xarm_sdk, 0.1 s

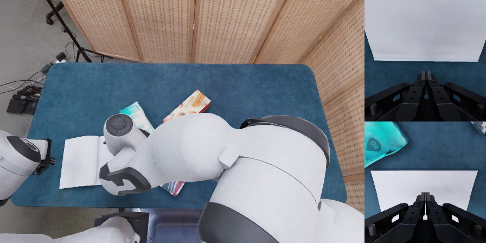R 303 262 64, -4 25 -97, -99 -14 1, 1. L 264 548 55, 1 0 -100, -99 -15 -1, 1. Camera 137 11 862, 38 1 -93, 4 -100 1
right.set_servo_cartesian([302.6, 261.8, 63.7, 179.6, 14.6, -81.9])
right.set_gripper_position(13)
left.set_servo_cartesian([264.4, 548.1, 55.2, -179.7, -0.3, -81.6])
left.set_gripper_position(13)

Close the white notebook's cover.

right.set_servo_cartesian([305.1, 268.1, 54.5, 180.0, 14.7, -82.1])
right.set_gripper_position(0)
left.set_servo_cartesian([263.8, 550.9, 49.1, -180.0, -0.1, -82.0])
left.set_gripper_position(2)
